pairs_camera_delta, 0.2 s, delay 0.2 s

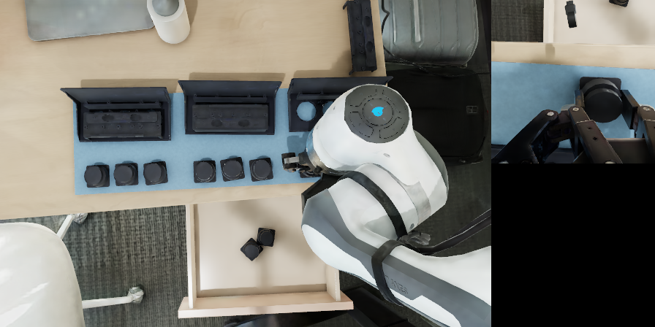R 127 4 773, -4 17 98, -99 10 -6, 41. Camera 793, 4 -7 -100

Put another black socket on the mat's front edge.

position x=-5 y=+1 z=+4 rotation rx=+0.5 ry=+0.2 rz=-0.9 grip=-40
